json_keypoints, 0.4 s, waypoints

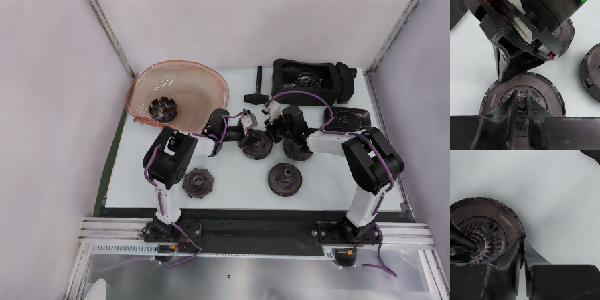R 393 -46 51, 58 58 -57, 70 -71 0, 4. L 353 -8 83, 21 -94 -26, -98 -22 0, 9. Camera -156 64 950, 46 6 -88, 2 -100 -6
{"right": {"points": [322.7, -115.1, 119.8, 384.3, -37.4, 51.2, 401.0, -54.3, 51.2]}, "left": {"points": [327.5, 105.0, 114.8, 338.9, -11.1, 83.1, 367.3, -4.6, 83.1]}}

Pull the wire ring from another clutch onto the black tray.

{"right": {"points": [326.6, -113.4, 150.7, 388.7, -37.7, 80.5, 402.7, -52.0, 80.4]}, "left": {"points": [326.1, 105.2, 110.1, 341.0, -9.5, 76.5, 360.5, -5.1, 76.2]}}
